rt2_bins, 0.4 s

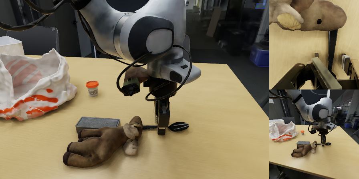R 559 -120 13, 0 0 -100, 83 56 0, 45. Camera 172 -317 352, 71 54 -45, 60 -80 -2

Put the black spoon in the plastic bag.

0 128 128 128 128 127 128 240
